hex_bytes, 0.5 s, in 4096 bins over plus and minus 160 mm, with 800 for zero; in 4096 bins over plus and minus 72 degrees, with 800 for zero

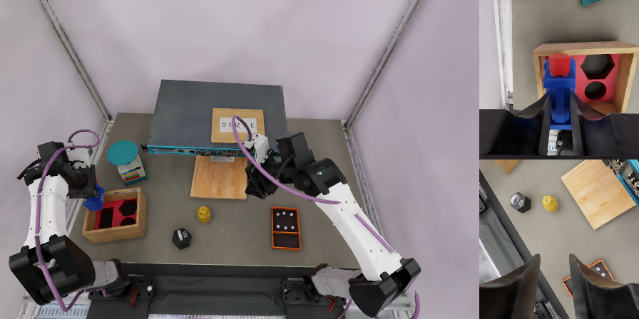R 52 669 373, -69 65 32, 54 17 82, 38. L -464 792 404, -7 90 43, 99 1 14, 22. Camera 964, 2 82 57, 100 -3 0

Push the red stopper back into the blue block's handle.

8098028017FE8077FE90F7F88067F3805802805FFF
